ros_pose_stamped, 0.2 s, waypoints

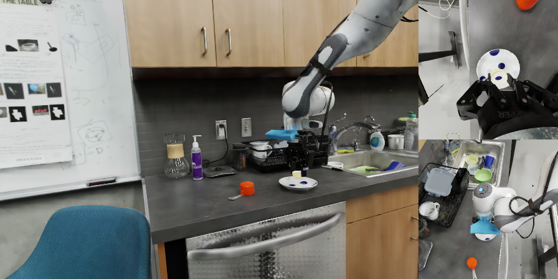R 540 20 60, -2 -1 -100, 100 3 -2, 45. Camera -111 626 305, 93 -35 -11, -36 -93 -7
pose: {position: {x: 0.5400, y: 0.0200, z: 0.0596}, orientation: {x: -0.697, y: -0.717, z: 0.011, w: 0.005}}
gripper: {position: 0.0450}

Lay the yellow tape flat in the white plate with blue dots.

pose: {position: {x: 0.5436, y: 0.0242, z: 0.0504}, orientation: {x: -0.695, y: -0.719, z: 0.001, w: -0.003}}
gripper: {position: 0.0048}
